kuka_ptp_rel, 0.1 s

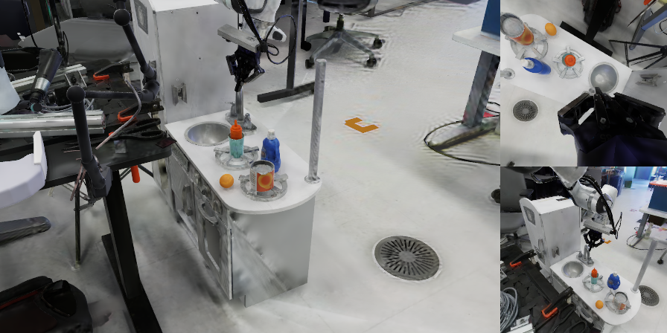R joints 1 71 9 -61 -7 115 -21, 663 100 184, -31 3 -95, -48 86 19, 0. Camera 125 -1155 791, 35 76 -55, 91 -42 0

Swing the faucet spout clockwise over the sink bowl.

PTP_REL {A1 -1.45, A2 0.06, A3 1.04, A4 -1.18, A5 0.98, A6 4.52, A7 -1.51}
GRIP(0.4)
